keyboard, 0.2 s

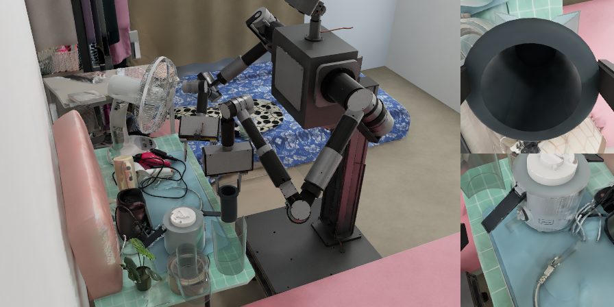R -125 1097 1570, -7 65 -76, -100 0 10, 82. L -7 1023 1292, 1 100 0, 98 -1 20, 62. Camera 1353, 0 56 83, 100 0 0

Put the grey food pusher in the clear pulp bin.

R> d2 f3 x1 L> d5 f3 s10 x12
